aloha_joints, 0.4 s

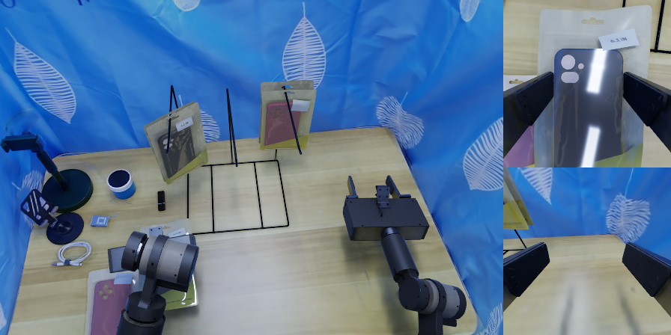R joints -97 100 97 -111 12 29 -21, 575 -287 104, 97 0 -26, 0 -100 0, 85. L joints 50 115 104 83 -157 108 -25, 421 196 57, 37 7 -93, 19 -98 0, 72. Camera 78 4 867, 58 -1 -81, -1 -100 0
[0.868, 2.000, 1.809, 1.448, -2.740, 1.886, -0.431, 0.84, -1.698, 1.747, 1.689, -1.938, 0.202, 0.510, -0.366, 0.99]

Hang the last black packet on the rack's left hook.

[0.944, 1.939, 1.971, 1.497, -2.590, 1.717, -0.584, 0.70, -1.698, 1.747, 1.689, -1.938, 0.202, 0.510, -0.366, 1.00]
